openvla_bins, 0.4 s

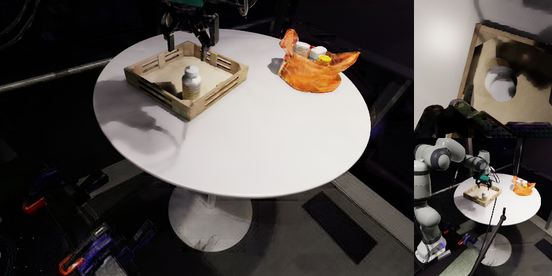R -50 -210 548, -7 67 74, -91 -34 23, 88. Camera 416, 6 -68 -73

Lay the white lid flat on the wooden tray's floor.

129 127 133 128 128 128 255
